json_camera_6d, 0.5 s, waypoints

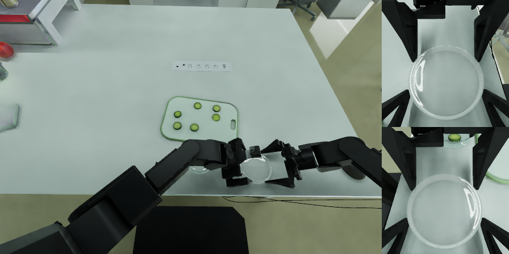R 252 132 569, -80 30 53, 1 -86 50, 98. L 185 131 568, 77 32 55, -1 87 -50, 98. Base. Camera 577, 2 -49 -87
{"right": {"position": [0.252, 0.132, 0.569], "rotation": [-0.606, -0.407, -0.683, 0.014, -0.864, 0.503], "gripper": 0.098}, "left": {"position": [0.185, 0.131, 0.568], "rotation": [0.640, -0.378, -0.669, -0.009, 0.867, -0.498], "gripper": 0.098}, "base": [0.000, 0.000, 0.000]}

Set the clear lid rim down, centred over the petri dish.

{"right": {"position": [0.202, 0.106, 0.538], "rotation": [-0.615, -0.411, -0.673, 0.024, -0.863, 0.505], "gripper": 0.094}, "left": {"position": [0.135, 0.104, 0.537], "rotation": [0.637, -0.374, -0.674, -0.018, 0.867, -0.498], "gripper": 0.094}, "base": [0.000, 0.000, 0.000]}
